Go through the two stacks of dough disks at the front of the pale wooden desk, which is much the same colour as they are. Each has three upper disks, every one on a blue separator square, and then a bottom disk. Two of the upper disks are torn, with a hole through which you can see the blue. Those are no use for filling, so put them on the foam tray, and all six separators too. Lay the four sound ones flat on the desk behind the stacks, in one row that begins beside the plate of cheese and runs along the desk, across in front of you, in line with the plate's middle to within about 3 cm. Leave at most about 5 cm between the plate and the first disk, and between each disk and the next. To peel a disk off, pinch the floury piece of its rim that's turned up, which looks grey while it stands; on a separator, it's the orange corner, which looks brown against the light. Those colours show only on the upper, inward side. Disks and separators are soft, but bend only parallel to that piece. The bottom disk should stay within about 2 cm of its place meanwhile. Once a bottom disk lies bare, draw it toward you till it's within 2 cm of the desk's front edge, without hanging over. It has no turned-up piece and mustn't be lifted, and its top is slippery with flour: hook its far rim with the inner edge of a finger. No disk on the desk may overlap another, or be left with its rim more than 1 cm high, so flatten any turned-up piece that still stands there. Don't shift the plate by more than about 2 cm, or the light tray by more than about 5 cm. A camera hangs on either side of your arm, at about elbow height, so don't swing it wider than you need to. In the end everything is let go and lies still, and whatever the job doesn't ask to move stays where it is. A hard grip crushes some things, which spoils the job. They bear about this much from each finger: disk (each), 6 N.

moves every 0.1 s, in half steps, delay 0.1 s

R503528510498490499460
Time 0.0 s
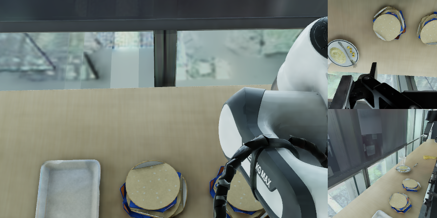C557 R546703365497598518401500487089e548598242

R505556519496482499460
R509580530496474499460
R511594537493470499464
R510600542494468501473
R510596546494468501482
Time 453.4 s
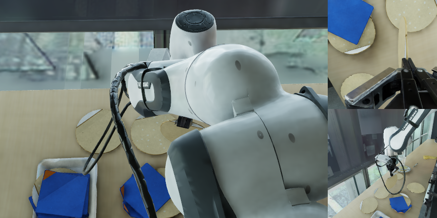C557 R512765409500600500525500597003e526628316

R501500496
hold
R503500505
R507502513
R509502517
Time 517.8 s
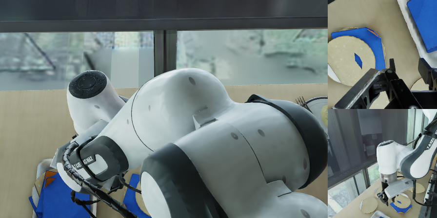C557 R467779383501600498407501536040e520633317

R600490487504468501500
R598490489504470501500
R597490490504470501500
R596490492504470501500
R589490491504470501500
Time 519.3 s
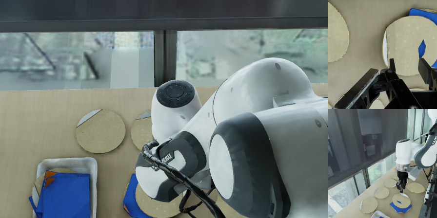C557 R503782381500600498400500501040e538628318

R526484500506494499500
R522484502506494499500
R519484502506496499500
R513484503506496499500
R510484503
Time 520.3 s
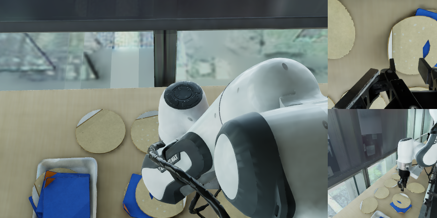C557 R506781381499600499400499498040e539626317

hold
hold
R497504500
R496504502
R496504502
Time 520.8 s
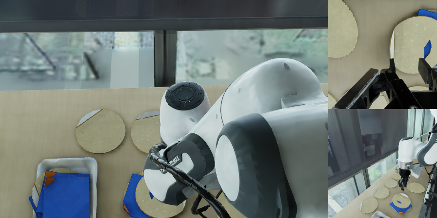C557 R507780380500600500400500497040e539625316

R498504503
R498504503
R499504504
R498504503
R498502503
R498502503
R498502503
R498502503
R498502503
R499504502
R499504502
R499504502
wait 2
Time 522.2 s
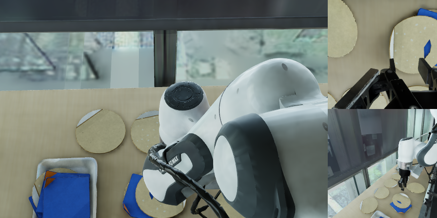C557 R507780380500600500400500497040e539625316

hold
hold
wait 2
R506526499
R511552499
R511552499
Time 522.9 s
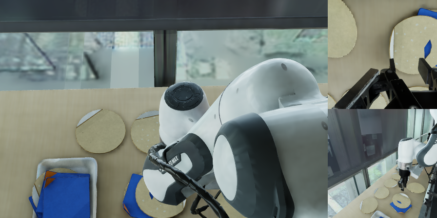C557 R507782380500600500400500497040e539627317

R512560502
R509558505
R507552508
R504536508
R502530507
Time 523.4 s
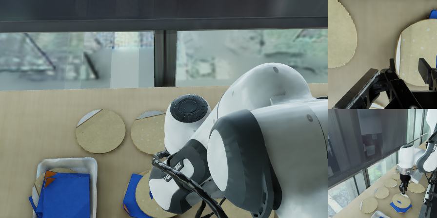C557 R509792380499600499400499498040e538633322

R501526506
R501524506
R499520504
R499518504
R499518504
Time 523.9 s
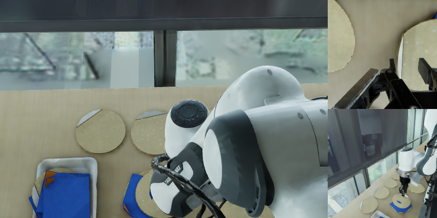C557 R509796380499600499400499498040e537637324

R502520504
R502520504
R500516503
R500510503
R500504503
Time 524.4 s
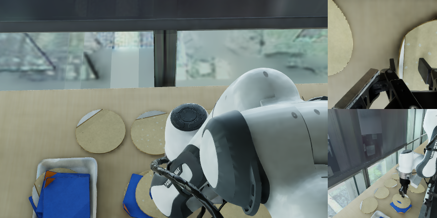C557 R509799380499600499400499498040e537639325

hold
hold
hold
hold
hold
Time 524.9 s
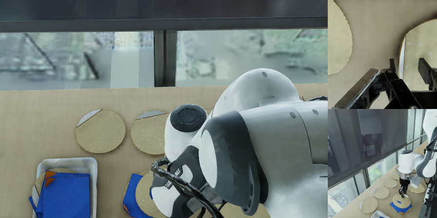C557 R509800381500600500400500497040e536639325

hold
R500500500500500500470
R500500500500500500470
R500500500500500500473
R500500500500500500482
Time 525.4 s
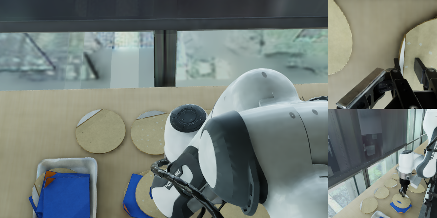C557 R509800381500600500400500497023e536639325

R500500500500500500492
hold
hold
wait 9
R493500499
R487498500
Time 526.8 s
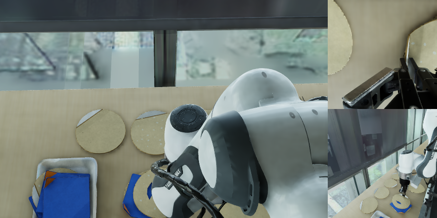C557 R509800381500600500400500497010e536639325

R487498500
R490498500
R497498500
R500500500
hold
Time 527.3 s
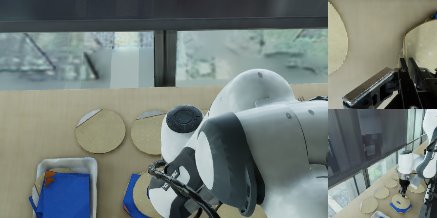C557 R508800380500600500400500497010e535639325

hold
R503500502
R504500501
R504500501
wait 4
R501500498500500500492
R501500498500500500492
R501500498500500500494
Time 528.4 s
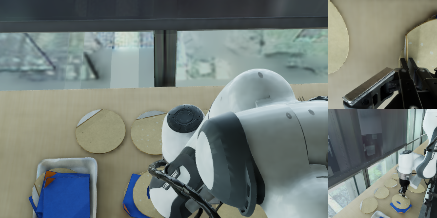C557 R508800381500600500400500497005e535639325

hold
hold
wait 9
R500498500499500502514
R500498500499500502507
R500498500499500502506
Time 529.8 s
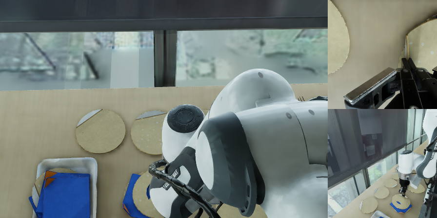C557 R508800381500600500400500498009e535639325

R498498499
hold
R496498499
R497500498
R497500498
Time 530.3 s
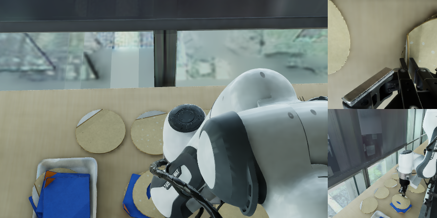C557 R508799381500600500400500498010e536639325

hold
hold
hold
hold
hold
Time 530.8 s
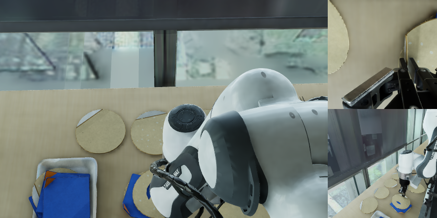C557 R508799381499600500400499498010e536639325

hold
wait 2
R500500500498500499492
R500500500498500499492
R500500500498500499494
hold
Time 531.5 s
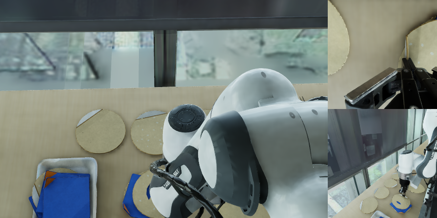C557 R508800380499600500400499497003e536639325

hold
hold
hold
hold
hold
hold
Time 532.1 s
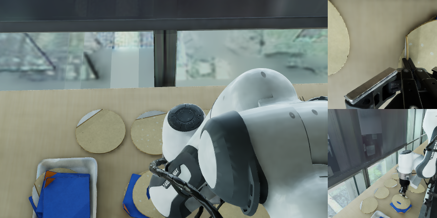C557 R508800380500600499400500497003e536639325

hold
hold
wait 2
R494480501
R489458501
R490460500
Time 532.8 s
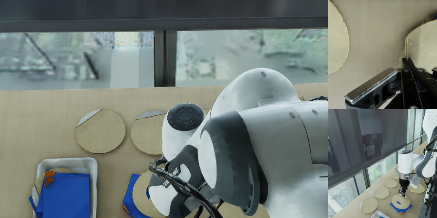C557 R508799381500600499400500497003e536639325

R494464498
R501474496
R505484491
R506488489
R506490489
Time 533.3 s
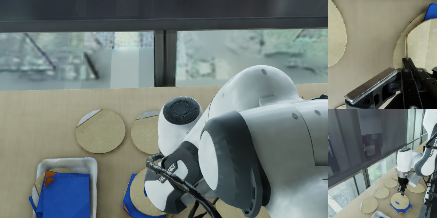C557 R506796382500600500400500497003e536637324

R505490491
R502492494
R500494497
hold
hold
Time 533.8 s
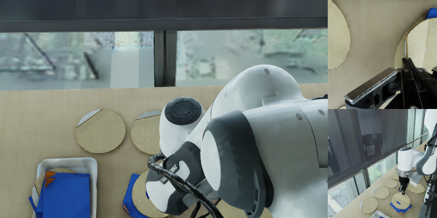C557 R507794380500600499400500497003e537635323

hold
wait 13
R494482501
R487462500
R489462501
R494466501
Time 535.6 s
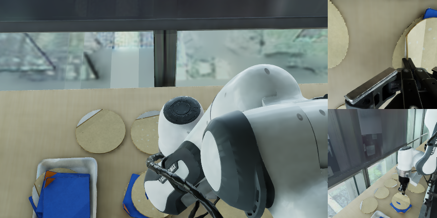C557 R506793380499600499400499497003e537635323

R501476498
R504486495
R505490494
R505490494
R503490492
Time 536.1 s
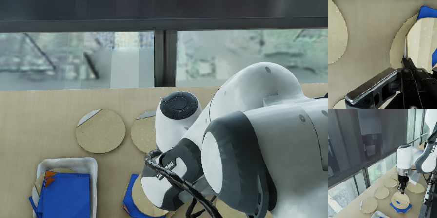C557 R505790381500600499400500497003e537633322

R502490494
R501492496
R500496497
hold
hold
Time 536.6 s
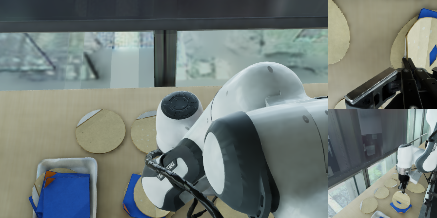C557 R505789380500600499400500497003e537632321

hold
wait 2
R493482502
R488462503
R489462501
R494470501
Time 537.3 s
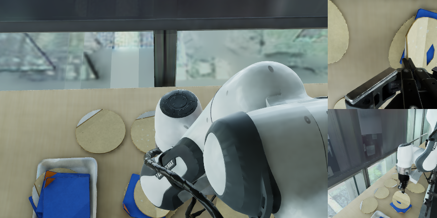C557 R504787380499600499400499497003e537631320

R501482498
R502494497
R502498497
hold
hold
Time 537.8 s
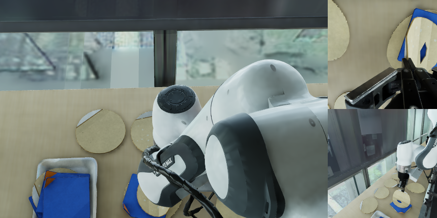C557 R504784380500600499400500497003e537629318

hold
hold
R494478501
R489458501
R490462500
R496470499
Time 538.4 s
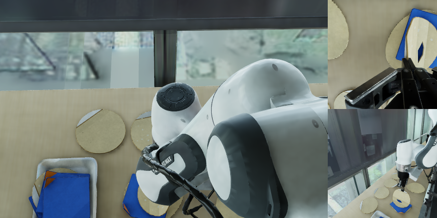C557 R503782381499600499400499497003e537627318

R500486497
R502498497
R502502497
hold
hold
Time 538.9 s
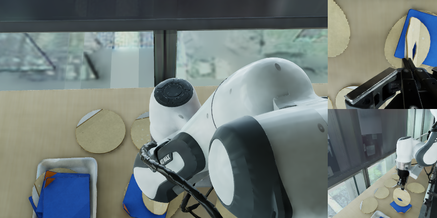C557 R502779380500600499400500497003e538625315

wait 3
R493480502
R486460502
R489462501
R494470501
R501484498
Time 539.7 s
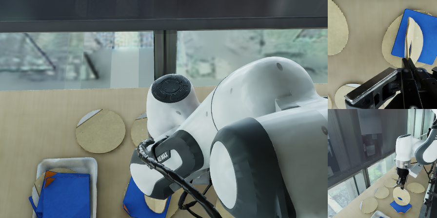C557 R501775381499600499400499497003e538623314

R504494495
R502498497
hold
hold
hold
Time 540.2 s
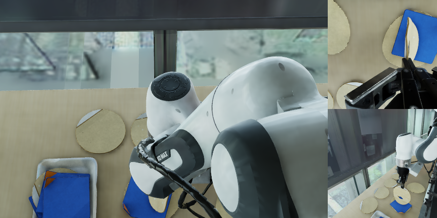C557 R501774380500600499400500497003e538622313

R493478502
R487458500
R489462501
R494472501
R500486500
hold
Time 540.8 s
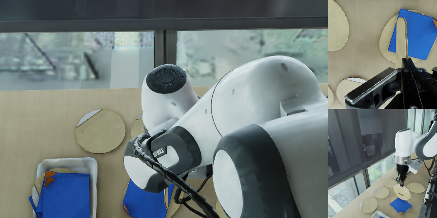C557 R499769381500600499400500497003e538620310

hold
hold
hold
hold
hold
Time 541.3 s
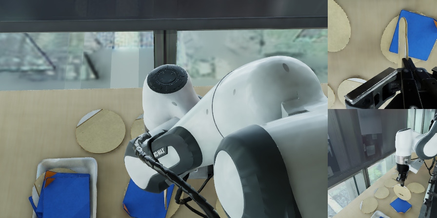C557 R500769380500600499400500497003e538619310

hold
hold
hold
hold
hold
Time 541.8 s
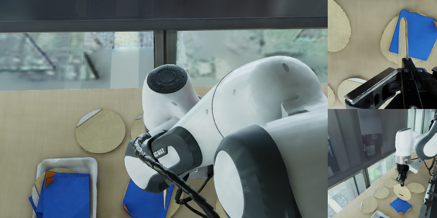C557 R500769380500600499400500497003e538619310

hold
R493482502
R486460502
R489462501
R494468501
R504482498
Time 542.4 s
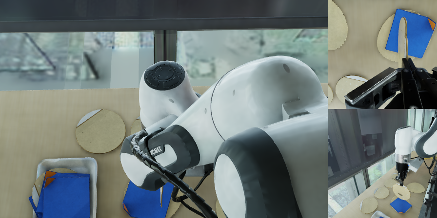C557 R497765381499600500400499497003e538618309

R508492496
R507498495
R507498495
R504498495
R502496497
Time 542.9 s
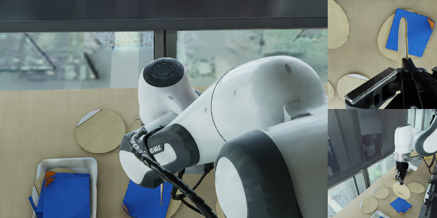C557 R498764381499600500400499497003e538617308

R501496498
hold
hold
hold
hold
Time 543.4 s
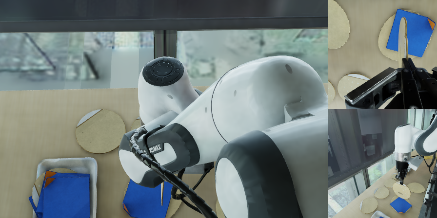C557 R498764380500600499400500497003e538617307

hold
R492500497
R487500497
R482500496
R480500497
R478500498
R476500499
R479500501
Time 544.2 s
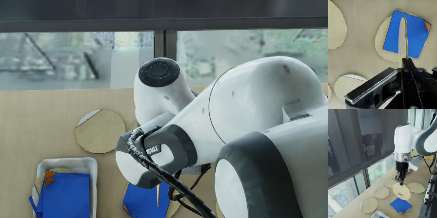C557 R495763380499600499400499496003e538617307

R483500502
R489502504
R491502505501506498497
R492502507501506498514
R492502507501506498500
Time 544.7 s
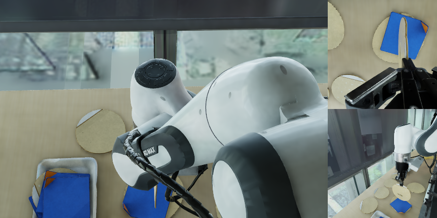C557 R494763379499600499400499495003e537617307

R493502505
R497502508501504498494
R501502506501502498486
R503504505501500498487
R505504504
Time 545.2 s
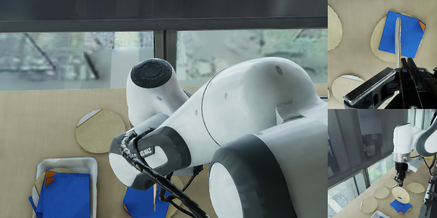C557 R493763379499600500400499498004e536617307

R503504502
R502504501
hold
hold
hold
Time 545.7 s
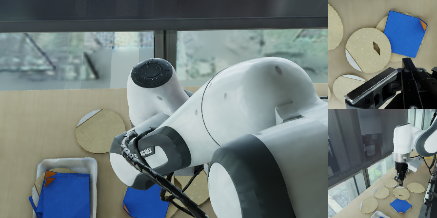C557 R493763380500600500400500498002e536617307

hold
hold
hold
hold
hold
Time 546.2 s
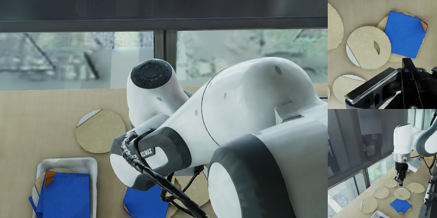C557 R493763379500600500400500497002e536617307

R490500503
R484498500
R480498499
R477498497
R477498497
R477500497
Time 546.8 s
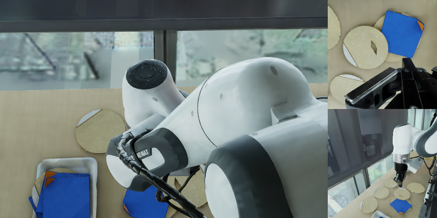C557 R491763379500600500400500497002e535617307

R484500498
R488500498
R496500499
hold
hold
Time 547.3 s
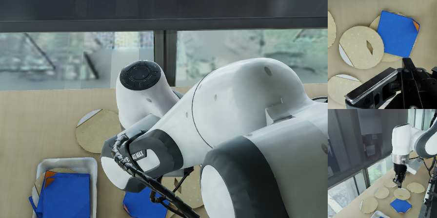C557 R488763379499600500400499497002e535618308

hold
R525514507499492502540
R549528516499484504540
R562538521499478504540
R573546530499474507532
R575550534501470511523
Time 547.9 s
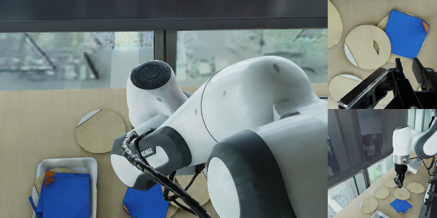C557 R495767380500600499400500492027e537619310

R565548534501470511514
R564548533501470511505
R561548533502470514500
R554544532502470514500
R555546534502470514500
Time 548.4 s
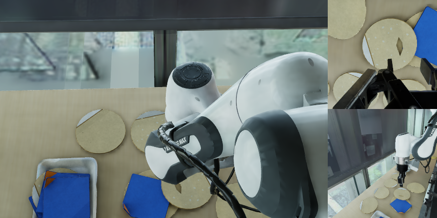C557 R510776385497600497403497477046e545625316

R555548536502470514500
R549544534503472512500
R536548529503476512500
R521548525504482511500
R508546519504486511500
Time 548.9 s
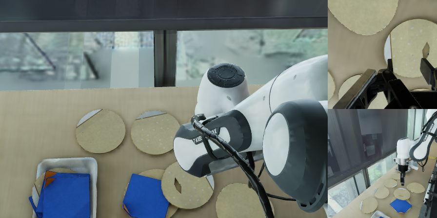C557 R522784389495600494407493464046e554632321

R499536517504490508500
R496530515504492508500
R499526514505492507500
R500522513506494505500
R503520512506494505500
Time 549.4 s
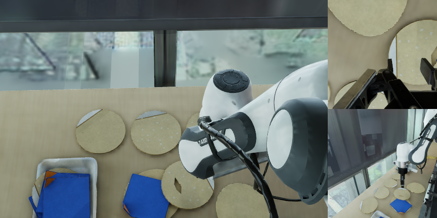C557 R523791390493599493408491461046e556638325

R503520512506494505500
R503520512506494505500
R501520511506496505500
R501514511506496505500
R501508511506494505500
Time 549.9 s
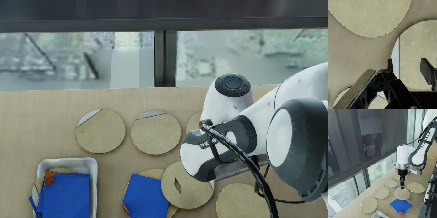C557 R524795390492599493408490461046e557641326

R500502510508494503500
R500500510508494503500
R500498510508496503500
R500498510505496504500
R499500504503496502500
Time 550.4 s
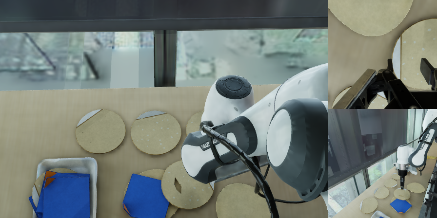C557 R524796391492600494409490460046e557642327

hold
hold
hold
hold
hold
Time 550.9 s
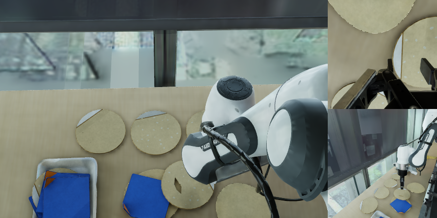C557 R524796392491600496410490458046e557642327

hold
R498506496
R498514496
R498520496
R497520498
R497522500
R498520503
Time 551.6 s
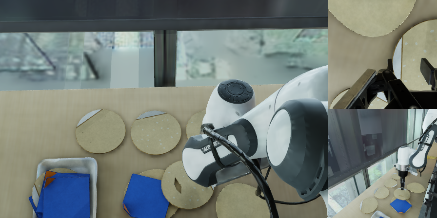C557 R524798391490599495410489459046e557643327

R498518506
R498514509
R497512510
R496508512
R496506512
